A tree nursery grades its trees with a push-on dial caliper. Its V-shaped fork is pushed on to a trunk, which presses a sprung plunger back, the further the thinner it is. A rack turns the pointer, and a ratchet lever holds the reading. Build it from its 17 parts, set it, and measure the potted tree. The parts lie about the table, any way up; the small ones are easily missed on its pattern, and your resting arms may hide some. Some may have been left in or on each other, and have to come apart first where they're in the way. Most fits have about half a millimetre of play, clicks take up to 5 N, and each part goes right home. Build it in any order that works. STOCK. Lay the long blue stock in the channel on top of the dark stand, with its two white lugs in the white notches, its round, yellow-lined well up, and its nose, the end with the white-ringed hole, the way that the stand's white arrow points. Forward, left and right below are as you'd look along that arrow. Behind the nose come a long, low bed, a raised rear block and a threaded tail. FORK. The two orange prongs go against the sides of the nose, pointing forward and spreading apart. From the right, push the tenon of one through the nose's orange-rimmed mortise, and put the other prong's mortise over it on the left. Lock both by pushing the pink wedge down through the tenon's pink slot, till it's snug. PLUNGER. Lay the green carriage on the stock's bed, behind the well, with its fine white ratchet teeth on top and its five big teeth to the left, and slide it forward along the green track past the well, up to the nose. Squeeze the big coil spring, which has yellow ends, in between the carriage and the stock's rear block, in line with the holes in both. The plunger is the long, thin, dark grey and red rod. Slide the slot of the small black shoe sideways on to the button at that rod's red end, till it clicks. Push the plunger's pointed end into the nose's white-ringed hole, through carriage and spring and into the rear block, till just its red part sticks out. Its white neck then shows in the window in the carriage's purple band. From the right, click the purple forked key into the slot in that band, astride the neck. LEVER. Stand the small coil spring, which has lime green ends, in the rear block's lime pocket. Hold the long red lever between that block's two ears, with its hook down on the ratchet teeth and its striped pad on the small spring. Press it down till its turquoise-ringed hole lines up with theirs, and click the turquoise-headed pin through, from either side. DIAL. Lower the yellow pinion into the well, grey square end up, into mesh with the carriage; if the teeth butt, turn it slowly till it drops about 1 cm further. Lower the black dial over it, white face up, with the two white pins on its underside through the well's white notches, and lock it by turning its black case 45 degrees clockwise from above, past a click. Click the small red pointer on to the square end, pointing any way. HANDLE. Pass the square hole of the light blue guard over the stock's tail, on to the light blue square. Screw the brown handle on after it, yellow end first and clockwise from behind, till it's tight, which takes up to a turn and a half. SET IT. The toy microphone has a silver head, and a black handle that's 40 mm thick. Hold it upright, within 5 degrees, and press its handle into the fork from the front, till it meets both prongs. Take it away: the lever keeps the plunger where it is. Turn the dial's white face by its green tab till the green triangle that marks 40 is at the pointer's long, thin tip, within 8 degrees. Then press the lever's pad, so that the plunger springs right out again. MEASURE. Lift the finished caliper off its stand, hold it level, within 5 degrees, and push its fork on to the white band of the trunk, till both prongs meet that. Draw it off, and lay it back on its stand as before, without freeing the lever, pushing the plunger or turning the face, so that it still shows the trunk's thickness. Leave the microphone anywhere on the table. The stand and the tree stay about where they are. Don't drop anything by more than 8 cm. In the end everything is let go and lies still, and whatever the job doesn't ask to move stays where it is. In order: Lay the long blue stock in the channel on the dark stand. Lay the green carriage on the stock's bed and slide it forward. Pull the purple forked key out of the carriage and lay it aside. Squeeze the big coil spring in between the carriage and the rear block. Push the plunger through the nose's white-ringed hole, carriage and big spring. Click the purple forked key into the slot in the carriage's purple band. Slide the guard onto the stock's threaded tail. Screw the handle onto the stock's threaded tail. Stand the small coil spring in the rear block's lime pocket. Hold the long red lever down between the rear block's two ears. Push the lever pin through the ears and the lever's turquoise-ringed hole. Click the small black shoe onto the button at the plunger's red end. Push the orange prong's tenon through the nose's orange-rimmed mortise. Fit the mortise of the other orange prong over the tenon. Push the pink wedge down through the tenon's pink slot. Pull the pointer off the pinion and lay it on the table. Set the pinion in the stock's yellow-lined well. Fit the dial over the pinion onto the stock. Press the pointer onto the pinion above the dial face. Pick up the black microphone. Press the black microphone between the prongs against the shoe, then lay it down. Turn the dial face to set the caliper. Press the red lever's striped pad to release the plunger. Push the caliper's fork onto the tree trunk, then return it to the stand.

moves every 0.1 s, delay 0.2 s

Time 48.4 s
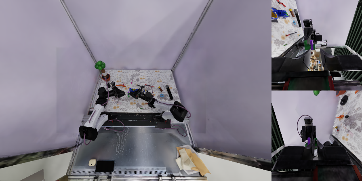C560 R483680344413495548496600504009 L474669339593503536505400494036

R501496501
R501499502
R500501502
R500502502
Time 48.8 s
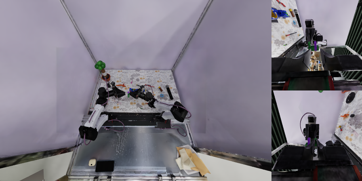C560 R483676343412490546492599507009 L474669339593503536506400494036

R500502502
R500502502
R500502501
R500502501
R500502501
R500502501
R500502501
L505500505499497500482
L509499511499494500482
L508499510499494500487
L511498509499496500500
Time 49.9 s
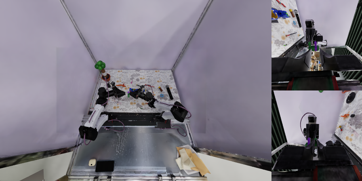C560 R483676343412490546492599507009 L474669340593503537506400494025

L511497508500497499500
L512496506
L512495505
L510494504500500499500
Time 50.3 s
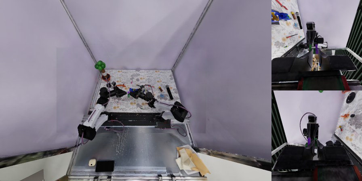C560 R483676343412490546492599507009 L477670341592504540507400495018

L511494503
L511495503499502499500
L510493502
L507492502
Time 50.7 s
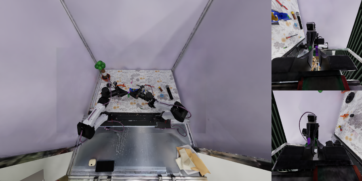C560 R483677343412491546493600506009 L480671342592505540507400496018

R500497500 L505490501
R500497500 L504490500
R500497500 L504490500
R500497500 L504490499
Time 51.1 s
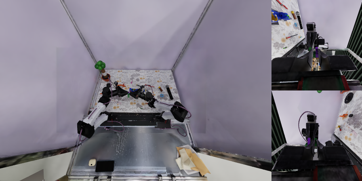C560 R483677343412492546494600505009 L481672343592506539508400496018

R500497500 L503490500
R500497500 L501491500
L500493500
L500497500
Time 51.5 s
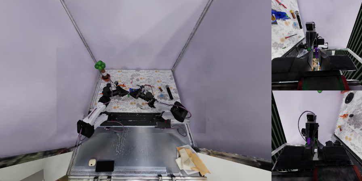C560 R483677343412491546493600506009 L482670343592505538507400496018

hold
hold
hold
L500500500500500500482
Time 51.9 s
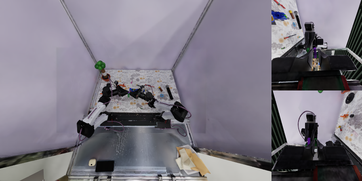C560 R483677343412491546493600506009 L482669343592504538506400496018

L500500500500500500482
L500500500500500500490
R500502500 L500500500500500500493
R500502500 L500500500500500500493
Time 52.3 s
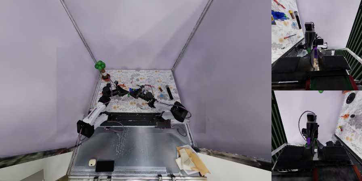C560 R483676343412490546492599507009 L482669343592504538506400496009

R499502499 L500500500500500500493
R499502499
R499502499
R500502500
R500502500
R500502500
R500502500
R500502500
R500502500
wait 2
R500502500
R500502500
hold
R499502499500499499493 L498500502500499500493
R499502497 L497500505500497500493
R498502495500498499493 L497500506500497500493
R498502494500497499493 L497500507500496500493
R498502493500497499493 L497500509500495500493
R497502491500496499493 L496500510500495500493
R497502489500495499493 L496500512500494500493
R496502488500494499493 L496499513501493500493
R496502486500494499493 L496499514501493500493
R495502484500493499493 L495499515501492500493
R495502483500492499493 L495499517501492500493
R494502481501491499493 L494499518501491500493
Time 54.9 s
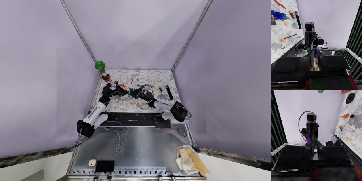C560 R483676343412490547492600506009 L482669343592505538506400496009

R494502479501490499493 L494498519501490500493
R493501477501490499493 L494498520501490500493
R493501476501489499493 L493498522501489500493
R492501474501488499493 L493498523501488500493
R492501472501487499493 L493497524501488500493
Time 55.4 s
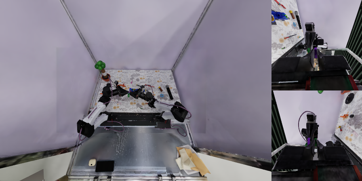C560 R483676343412491547493600506009 L482670343592505538507400497009

R491501471502486499493 L492497525502487500493
R491501471502486499493 L492497525502487500493
R491501471502486500493 L492497525502487500493
R491501470502486500493 L492497525502487500493
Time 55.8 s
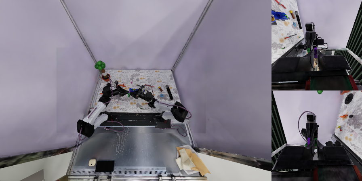C560 R483677343412491547493600505009 L482670343592505538507400497009

R491501470502486500493 L492497525502487500493
R491501471502487500493 L492497525502487500492
R492501472502487500493 L492497525502487500492
R492501472502487500493 L492497525502487500493
R492501472502487500493 L492497525502487500493
R492500472502487500493 L492497525502487500492
R492501472502487500493 L492497525502487500493
R492501472502487500493 L492497525502487500493
R492501472502487499493 L492497525502487500492
R492501472502487500493 L492497525502487500493
R492501472502487500493 L492497525502487500493
R500500500500500500493 L500500500500500500493
hold
hold
R499500498 L499500502
R499500498 L499500502
L500500500
L500500500500500500492
hold
hold
hold
hold
hold
hold
R500500500
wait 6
R497499489501494500493 L496500512500493500493
R494498480503489500493 L494500521501488500493
R493498475503487500493 L492500526501485500493
R491497470504484500493 L491500530501483501493
R490497465505482500493 L490500533501481501493
R489497462505480500493 L489500537502479501493
R488496459505479500493 L489500539501478501493
R488496460505480500493 L489500536501480501492
R496495482503491501493 L493501522501488501492
R502494504502501502493 L496499512502493500492
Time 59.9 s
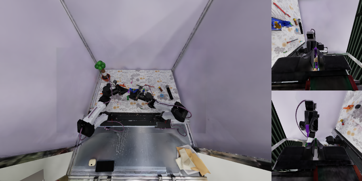C560 R480677332405492530493600506009 L480670350586506550508400498009

R502493510502504503493 L497497507502495500492
R502492513502505503493 L498497505502497500492
R502492515501506503493 L499498503
R502492516501508503493 L500498501
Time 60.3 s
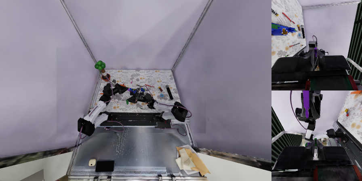C560 R478677325402492518493599507009 L479672355581507558509400500009

R501492518501509503493 L500498500
R502491519501509503493 L501497499
R502491521501510503493 L501497498
R502491521500510503493 L501497499
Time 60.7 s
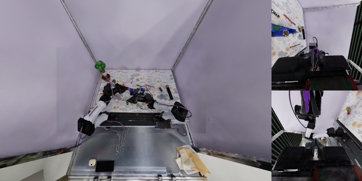C560 R478677323402492515493599508009 L479672356580508559509400500009

R502491522500510503493 L501498499
R502492520500509503493 L500498499
R502494517500508503493
R502496515500507502493
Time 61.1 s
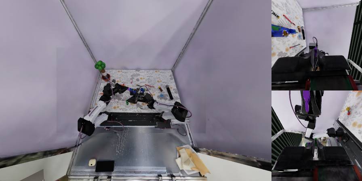C560 R478677324402491516493599508009 L479671356580507559509400499009

R501497510500505502493
R501499506
hold
hold
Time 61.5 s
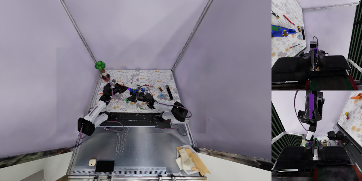C560 R478675328403489522491599510009 L479671356580507559509400499009

hold
R500501498
R500502498
R500502498
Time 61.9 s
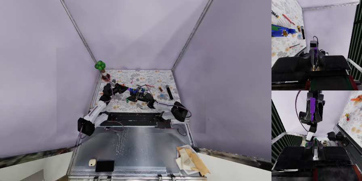C560 R478675328403489523491599510009 L479671356581507559509400499009

R500502498
R500502498
R500502498
R500502498
R508509497498499493493 L507508500505501499492
R516515496496498487493 L513515501509502499492
R522519494495497483493 L518530501509505500492
R524521492495497482493 L521546501505506502493
R520526490495496481493 L519549501502506503492
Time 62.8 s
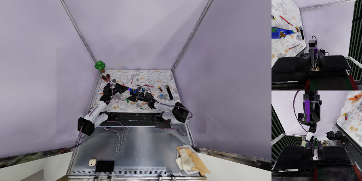C560 R481676329403493524495600508009 L481670355582501557508401492009

R525520492497496481493 L518546499502505503492
R534509495499497483493 L517541496504505502492
R542495497502498485493 L517539495505506502492
R532494494503497489493 L512532496503504501492
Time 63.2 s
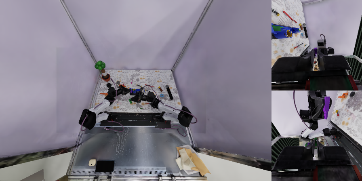C560 R488679328403507524508600503009 L487685356585505552511401492009

R529499496502497487493 L512534496502505502492
R527507501501498484493 L514535494503506502492
R530506506501499483493 L516542493502507503492
R531501511502501481493 L515550491498506504492
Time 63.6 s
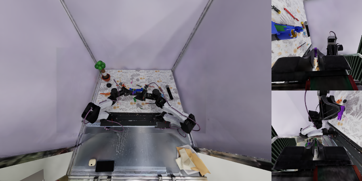C560 R498674330405514527516598507009 L491694357588506548513401489009

R530501510503500479493 L512548489497505504492
R523506505501498481493 L509536489498504503492
R522512508499499479493 L508538489497504503492
R522517510498499477493 L509540489496504504492
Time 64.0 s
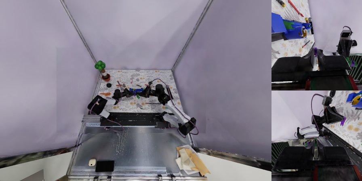C560 R507669338409525534530595510009 L496708357590511543516402491009

R519513508498499480493 L507538489495503504492
R522510514500500478493 L504527489496502503492
R526512519500501476493 L501511492
R529510528500503473493 L499505493
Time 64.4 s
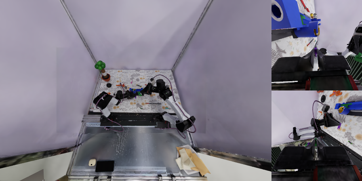C560 R511670344415540536546589509009 L499718356591516539520402495009

R532512531500504471493 L499508493
R525514516498502477493 L499509492
R527515514498501476493 L498510492
R529514516497502475493 L498510493
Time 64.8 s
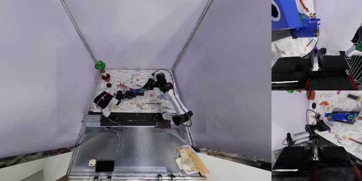C560 R517668356427555541563577509009 L499718356591515539519402493009

R532509526498503472493 L498509496
R533509531499504471493 L499505499
R532513527498505470493
R531515524498505469493
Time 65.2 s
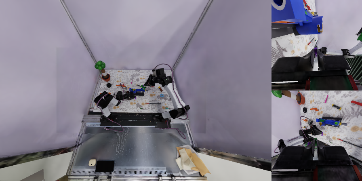C560 R523668366442567545578563507009 L499720354591517538520402495009

R527515522499505470493
R522515522500506470493
R512522522501505473493
R504527522502505476493
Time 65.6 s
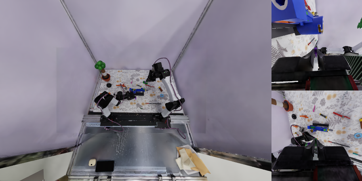C560 R529670379463578551591542502009 L499720354591517539520402495009

R504525515501503482493
R498527512501503485493
R492529510502503488493
R487533508502502489493
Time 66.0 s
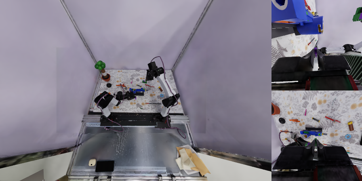C560 R528677386480583553597525498009 L499720354591517539520402495009

R483542503499502489493
R482545502498503489493
R483544500498504490493
R483544497498503490493
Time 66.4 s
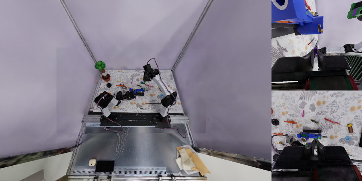C560 R523686388487583554599516499009 L499720354591517539520402495009

R484544495499503490493
R490535495499503491493
R491532496499503491493
R493528497499503492493
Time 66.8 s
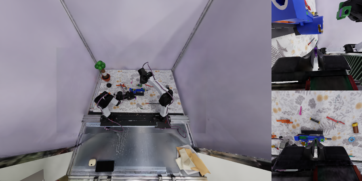C560 R516698388494585553600509498009 L499720354591517539520402495009

R496524496499503492493
R497524494498502493493
R499522494498501494493
R500520494498501494493
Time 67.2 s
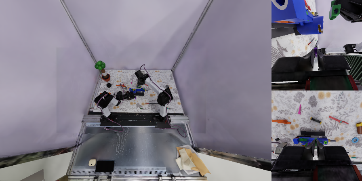C560 R512705388497585553600505497009 L499720354591517539520402495009

R502519493498501494493
R504519492498501494493
R506519491497501494493
R507519491497501494493
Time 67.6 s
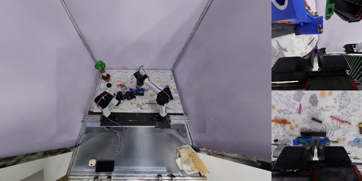C560 R510708388498585553600504497009 L499720354591517539520402495009

R506517492497501494493
R506515492497501494493
R506513492497501495493
R507511491497501495493
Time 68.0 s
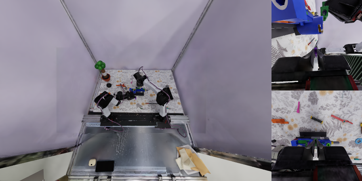C560 R510711388499585553600503497009 L499720354591517539520402495009

R507510491498500495493
R507509491498500495493
R507508491498500495493
R506504492498500495493
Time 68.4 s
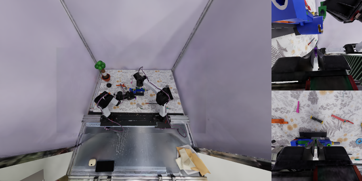C560 R510713388499585552600503497009 L499720354591517539520402495009

R505501494499500497493
R505501495499500497493
R505501496
R504499497
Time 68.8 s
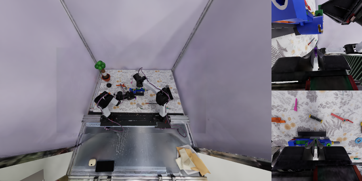C560 R511714387501585552600500497009 L499720354591517539520402495009

R502498498
R501498499
R500498500
R499498500
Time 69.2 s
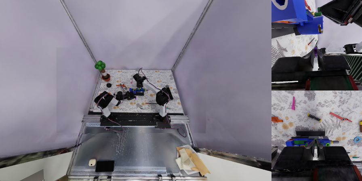C560 R512715386503586551600498497009 L499720354591517539520402495009

R499498500
R499498500
R499498500
R499498500
R499498500
R499498500
R499499502
R498500503501500502493
R498501503
R498503503502500502493
R497504504503500502493
R497503505503500503493
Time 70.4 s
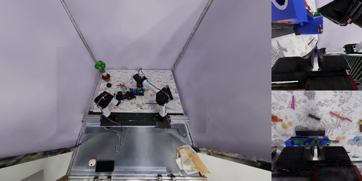C560 R512715385504586550600498497009 L499720354591517539520402495009

R497502505503500503493
R497501505503499503493
R497500505503500503493
R497498505503500502493
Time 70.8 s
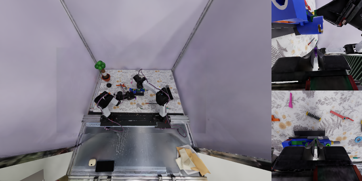C560 R512718385504586550600497497009 L499720354591517539520402495009

R496496506503500502493
R496496505503500502493
R497496505503500502493
R497496505503500502493
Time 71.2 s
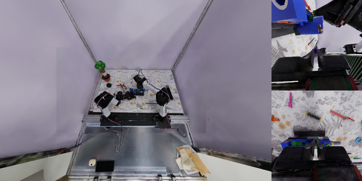C560 R512719385504586550600498497009 L499720354591517539520402495009

R498496504
R498497503
R499498502
hold
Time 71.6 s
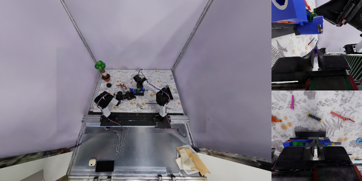C560 R512718386502585552600499497009 L499720354591517539520402495009

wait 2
R501501501
R500502502500500501493
R501503502
R502505501
R502505500
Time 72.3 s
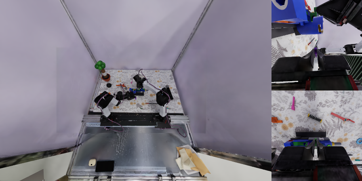C560 R511718386502585553600500497009 L499720354591517539520402495009

R502503500
hold
hold
hold
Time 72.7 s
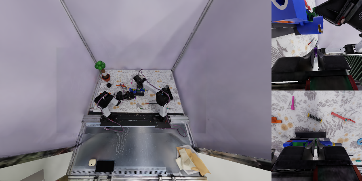C560 R511719386502585553600500497009 L499720354591517539520402495009

hold
hold
hold
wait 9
R499500499
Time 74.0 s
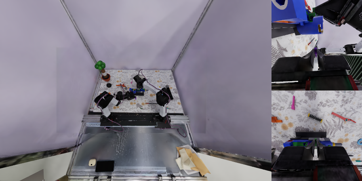C560 R511719386501585553600501497009 L499720354591517539520402495009

R497500498
R495500498
R493500498
R491500499
R489500500
R486500500
R484500501
R484502501
R489507500
R491510498497501498493
R494511497497501498493
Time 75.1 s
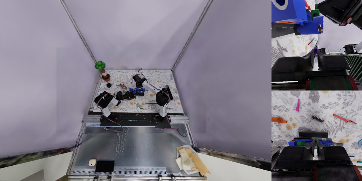C560 R508716387499584555600503498009 L499720354591517539520402495009

R494511497497501498493
R494511497497501498493
R494511497497501498493
R494510497498501498493
R495507497
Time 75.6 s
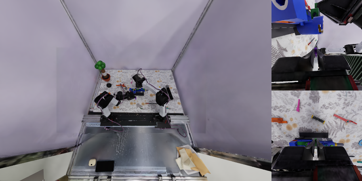C560 R508716387499584555600502498009 L499720354591517539520402495009

R497504496
R498502496
R500501498
hold
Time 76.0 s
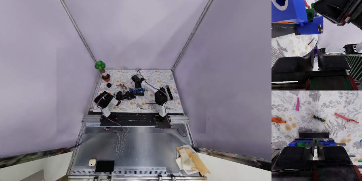C560 R506718387501584554600500497009 L499720354591517539520402495009

hold
R500501500
R500501499
R497501499
R495501499
R492501500
R489500500
R488500500
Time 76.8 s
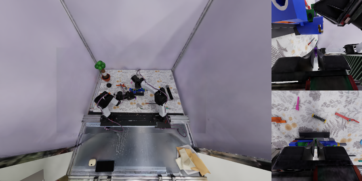C560 R506718386501584554600500497009 L499720354591517539520402495009

R488500500
R490500500
R493500500
R494499499
